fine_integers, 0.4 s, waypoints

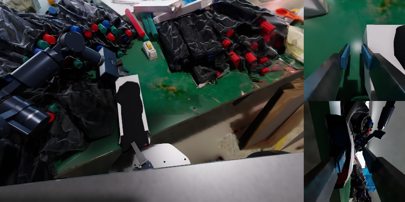R 241 53 49, 89 45 -1, 1 0 100, 32. L 636 77 35, 9 -64 -76, -99 -13 -1, 24. Base. Head -6 63. Camera 154 -7 619, 45 -5 -89, -10 -99 0
24110,5302,4891,9564,15553,15412,3242,63554,7739,3527,19392,-17160,7237,2441,0,0,0,-983,10994

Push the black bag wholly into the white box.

26020,5252,5135,9797,15228,15127,3254,63230,7776,3538,19413,-17147,7219,2546,0,1,4,-987,10984
